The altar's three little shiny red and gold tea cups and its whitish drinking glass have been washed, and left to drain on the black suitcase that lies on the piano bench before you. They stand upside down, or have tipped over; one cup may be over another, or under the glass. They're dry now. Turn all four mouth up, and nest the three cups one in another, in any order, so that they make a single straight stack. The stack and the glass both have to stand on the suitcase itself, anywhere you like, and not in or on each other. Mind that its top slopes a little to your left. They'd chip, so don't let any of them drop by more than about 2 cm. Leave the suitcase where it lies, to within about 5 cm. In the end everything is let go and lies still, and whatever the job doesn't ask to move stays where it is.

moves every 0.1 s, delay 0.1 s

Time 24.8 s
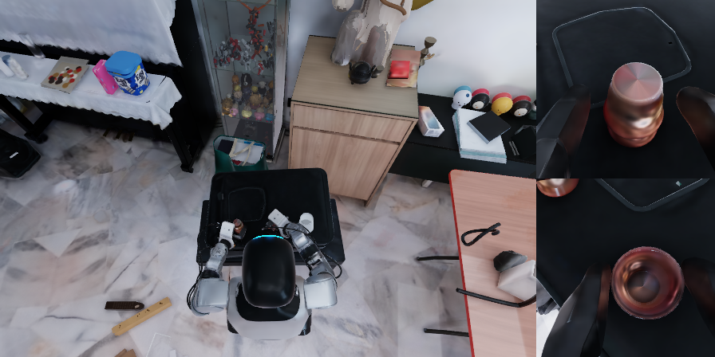C558 R502779364451574545564496577048e544738305 L467778369532542585594494467059e446740286

R498505497 L503499504
R498504496 L502498503
R498504496 L502497503
R498504496 L502497503
R498504496 L502497503
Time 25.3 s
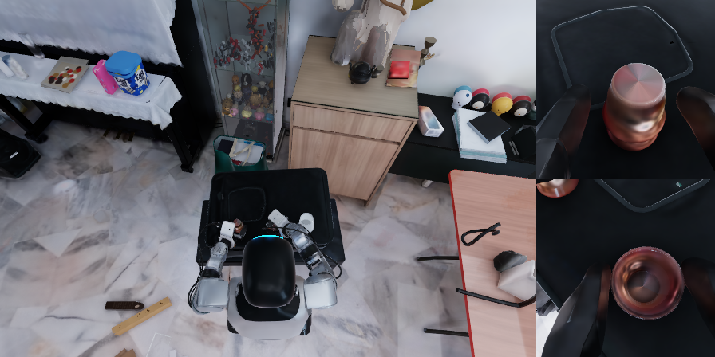C558 R502779365451574545564496577048e544738305 L467778370532542585594494467059e447740287

R499503496 L502498502
R499503496
R500503497
R500502498
R500502498
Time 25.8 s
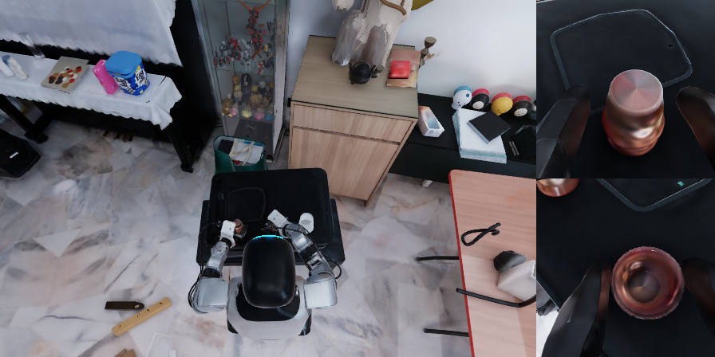C558 R502780364451574545564496577048e544739305 L467777370533541585594495466059e447740287

R501502498
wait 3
R500501499499500500521 L500500500500500501469
R500501499499500500521 L500500500500500501469
R500499501501500500515 L500500500500500500481
R498494505 L500500500500500500487
R498494505 L499500500500500500487
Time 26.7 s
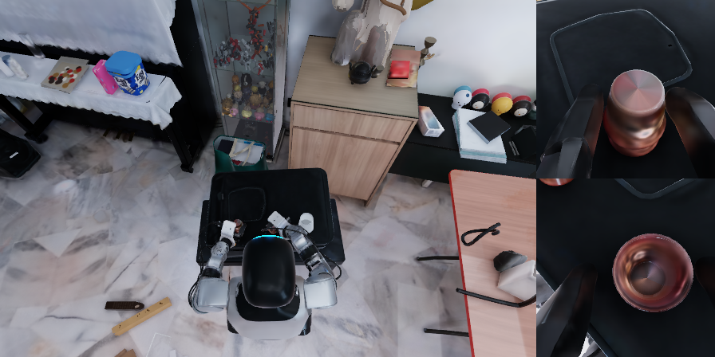C558 R502781363452576543564498577068e544739305 L467777370533541585594495466041e447740287

R498495504 L499500500500500500487
R499496503
R502489500 L499491500
R505481496 L498482500
R508474493500500499500 L498475500
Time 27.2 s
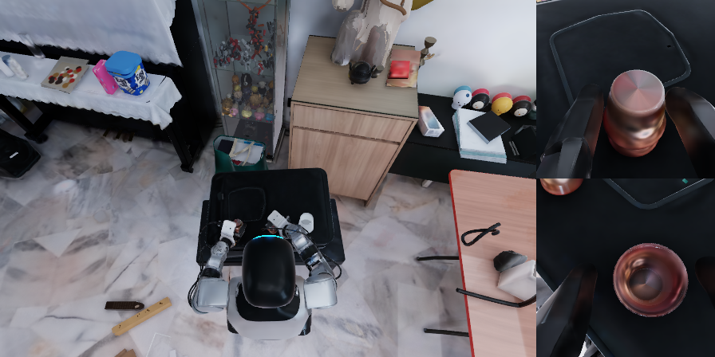C558 R502777363451574545564495577068e545738305 L468775370533542585594496465041e446739287

R509472490500499499500 L498473500499499498490
R506480492504494497500 L501481499496501496490
R501488494508489496500 L503488498493502495490
R497494495510485494500 L503494498490503494490
R495494496512483493500 L504493498490503493490
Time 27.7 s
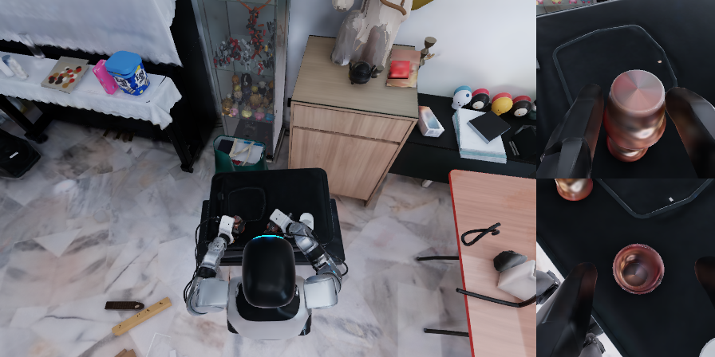C558 R504769361449573546554486583068e551736304 L468768370537546581593490464041e443738287

R496494497513483492500 L504494498490503492490
R495493498514483492500 L505494498490504492490
R496492499514483492500 L505493498490504492490
R496492499514482492500 L505493498490504492490
R496492499514482492500 L505493497490503492490
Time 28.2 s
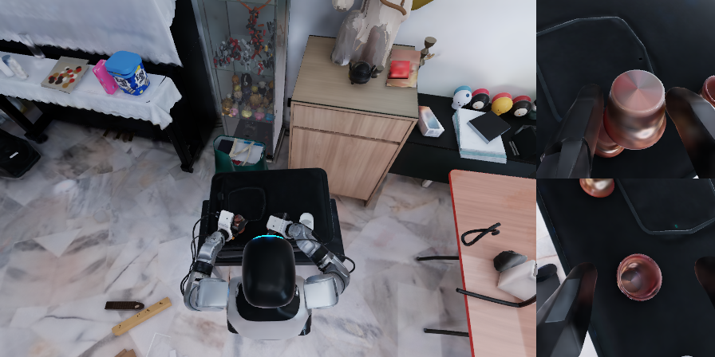C558 R502766360444569546528464589068e556733305 L471766369547552571588475460041e441736291

R496493499514483492500 L505493498490503492490
R497493499514483491500 L505493497490504492490
R497492499514483491500 L504493498489504492490
R498492500514483492500 L503495497489503493490
R498492500514483492500 L504495497489503492490
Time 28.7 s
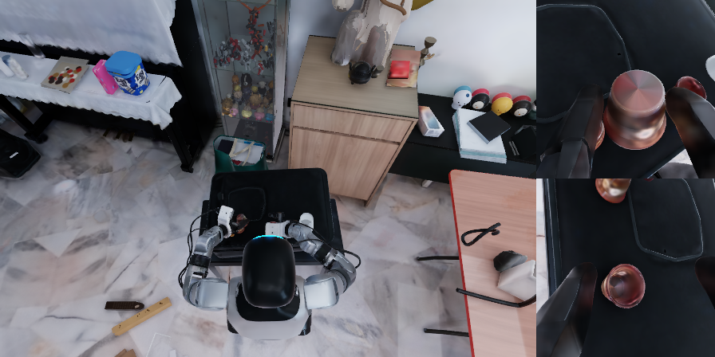C558 R500762359440567545502445584068e560730307 L474763368556556561583462459041e440735295

R499493500513484492500 L504494497489503492490
R499494500513484491500 L504494498489503492490
R500494500513484491500 L504493498489503492490
R500494501514484491500 L504493498489503492490
R500495501514484492500 L504493498490503492490
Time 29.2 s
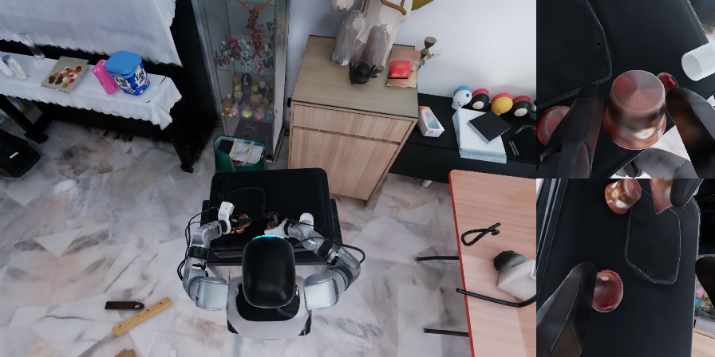C558 R498758358435564541472430565068e562725310 L477761367566559547575446462041e440732302

R500494501514484492500 L504493498490503492490
R501493502514485492500 L504493498490504492490
R501493502514485492500 L504492498489504492490
R500493502514485492500 L505493497489504492490
R500493503514485492500 L505493496489503491490
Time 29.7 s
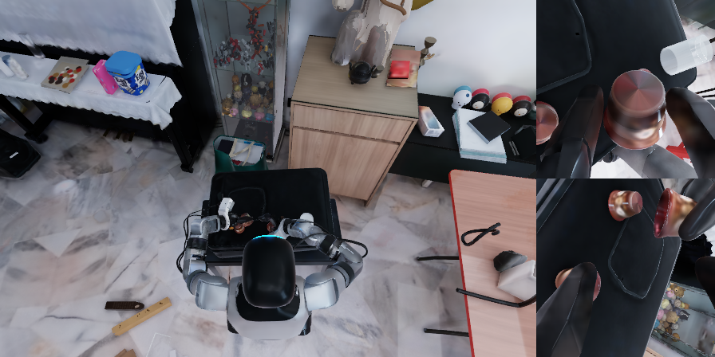C558 R496755357431563536449423538068e563721313 L480759366574557534567434466041e440728308

R501493503514485492500 L505493497489503491490
R501494503514485492500 L505492498489503492490
R501493503514485492500 L505492498489504492490
R501493503514485492500 L505492497489504492490
R502493503514485492500 L504493498489503492490
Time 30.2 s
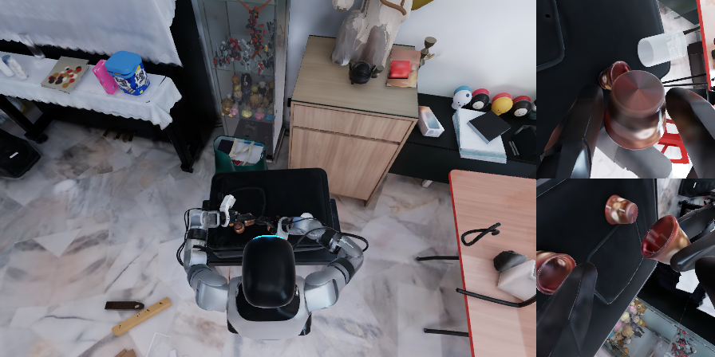C558 R494752356429563531435424506068e563717316 L483756365583552520556422473041e441723314

R501493503514485492500 L503494498490503493490
R501492504514485492500 L502494499490503493490
R501492504513485492500 L503494498490503494490
R501492504513486493500 L503494499489503494490
R501493504514486493500 L505494498489503493490
